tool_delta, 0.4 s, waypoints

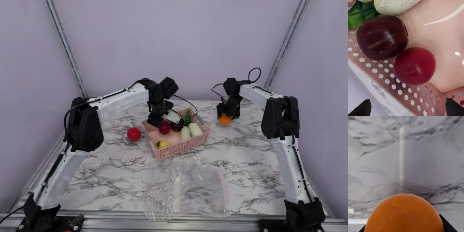R 294 608 706, -6 97 25, 100 6 0, 66. L -45 533 604, 8 91 41, -44 41 -80, 86. Camera 648, 1 65 76, 100 -2 0

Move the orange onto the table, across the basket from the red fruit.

R499503503501499501496 L505506497498499504501
